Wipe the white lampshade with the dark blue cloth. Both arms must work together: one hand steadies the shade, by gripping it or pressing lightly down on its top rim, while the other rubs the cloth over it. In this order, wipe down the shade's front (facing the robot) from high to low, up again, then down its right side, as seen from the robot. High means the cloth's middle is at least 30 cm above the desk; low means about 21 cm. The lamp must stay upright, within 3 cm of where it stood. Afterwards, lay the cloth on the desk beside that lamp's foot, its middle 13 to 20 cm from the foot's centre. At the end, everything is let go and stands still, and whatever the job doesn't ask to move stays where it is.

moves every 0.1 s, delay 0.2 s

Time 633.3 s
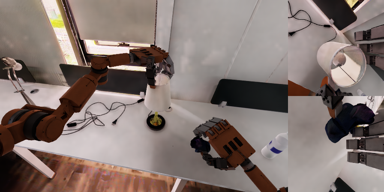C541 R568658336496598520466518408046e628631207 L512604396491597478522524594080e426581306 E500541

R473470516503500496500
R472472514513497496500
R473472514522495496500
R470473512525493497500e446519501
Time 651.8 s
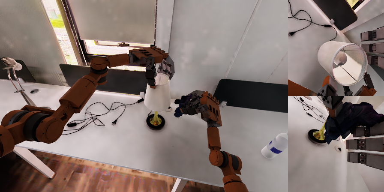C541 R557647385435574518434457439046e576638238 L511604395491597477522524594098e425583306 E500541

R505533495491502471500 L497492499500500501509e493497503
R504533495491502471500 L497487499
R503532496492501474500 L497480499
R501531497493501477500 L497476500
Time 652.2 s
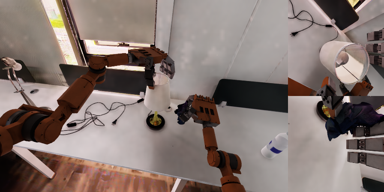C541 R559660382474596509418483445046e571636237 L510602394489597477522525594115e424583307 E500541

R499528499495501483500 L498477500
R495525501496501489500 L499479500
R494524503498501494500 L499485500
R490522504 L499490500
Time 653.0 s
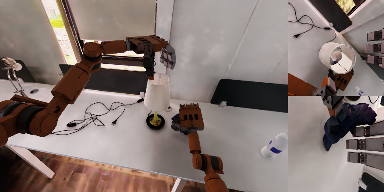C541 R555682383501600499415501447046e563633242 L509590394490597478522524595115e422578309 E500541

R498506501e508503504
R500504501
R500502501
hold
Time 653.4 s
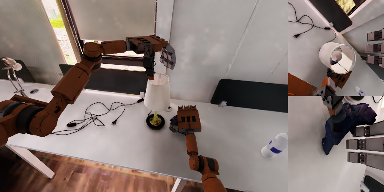C541 R554685384501600500415501447046e564633245 L509590394490597478522524595115e422578309 E500541

hold
hold
R501501500 L498499499
R501503500 L495499497
R500503500 L490498494
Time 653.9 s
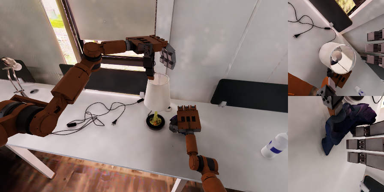C541 R554685384501600500415501447046e564633245 L508590394490597477522524594115e421579309 E500541

R500504500 L486497492
R501503500500500500519 L480497489
R500503499500500500519e508503500 L477496486
R501501500500500500521e508504500 L473496484
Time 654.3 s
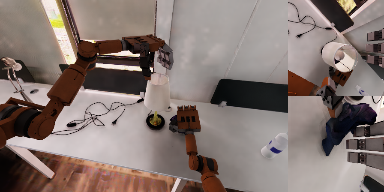C541 R554686384501600500415501447059e565633246 L503588390490597477522524594115e416584308 E500541

R500500500500500501514 L470495483
R501493500500500500519 L468495482
R501487499500500500513 L469494482e484517495
R501478498500500500511 L472495484e488515495
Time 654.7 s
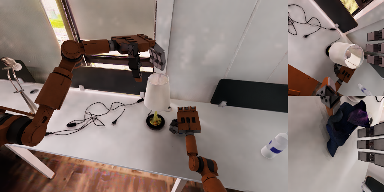C541 R554687383501600499415500447090e566634245 L491585383490597477522524594115e407591307 E500541

R501472497500500500506 L474496485
R505469492500500500508 L479497487
R508468488500500501506 L483497490
R515472478 L488498493
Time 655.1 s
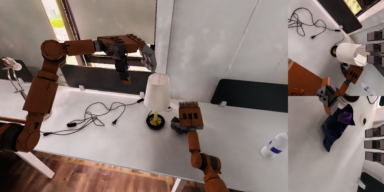C541 R556675382502600500415501447106e565634240 L480583376489597478522524595115e401596306 E500541

R520477471 L492498496
R525482463 L497499498
R529484458
R530486456
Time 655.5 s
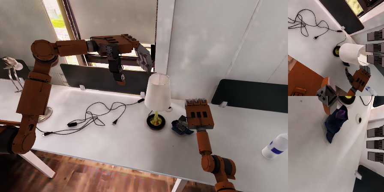C541 R564664371501600500415501448108e569635227 L477582374489597478522524595115e398597305 E500541

R530486456
R526487462
R522489467
R514492477
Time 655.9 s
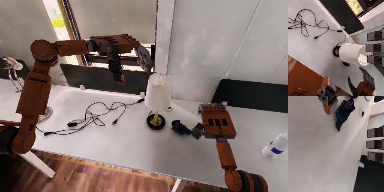C541 R578658354501600500415501448108e579636211 L477582374489597478522524595115e398597305 E500541

R508496485
R502498493
R498500498
R497500500
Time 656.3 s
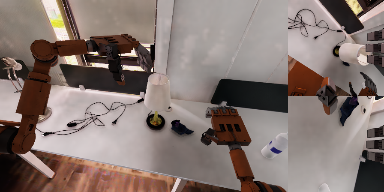C541 R583656347501600499415501448108e584635204 L477582374489597478522524595115e398597305 E500541

R497500500
R497500500
R497500500
R498500500
hold
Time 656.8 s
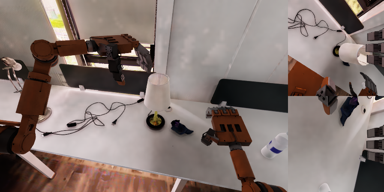C541 R582656347501600500415501448108e585635204 L477582374489597478522524595115e398597305 E500541

hold
hold
hold
hold
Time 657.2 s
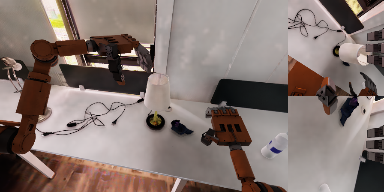C541 R582656347501600500415500447108e585635204 L477582374489597478522524595115e398597305 E500541

hold
hold
hold
hold
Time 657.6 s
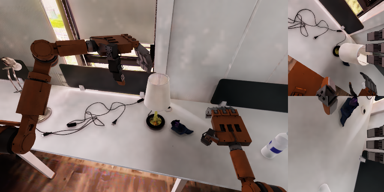C541 R582656347501600500415500447108e585635204 L477582374489597478522524595115e398597305 E500541

hold
hold
hold
hold
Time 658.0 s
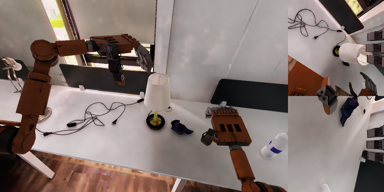C541 R582656347501600500415500447108e585635204 L477582374489597478522524595115e398597305 E500541

hold
hold
hold
hold
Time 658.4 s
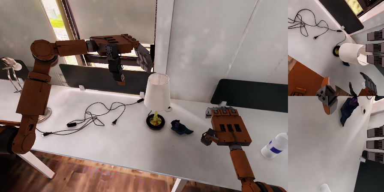C541 R582656347501600500415500447108e585635204 L477582374489597478522524595115e398597305 E500541

done
